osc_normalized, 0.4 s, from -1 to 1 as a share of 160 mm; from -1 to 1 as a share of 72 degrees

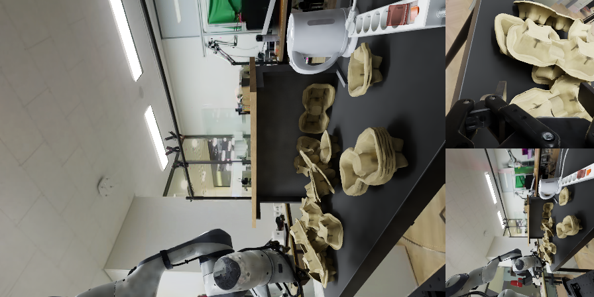R 350 263 155, 40 69 -60, 81 3 58, 82. Camera -30 -588 298, 73 68 11, 7 9 -99

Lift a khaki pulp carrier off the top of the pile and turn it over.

[0.001, 0.041, 0.002, 0.016, 0.004, -0.005, -0.86]
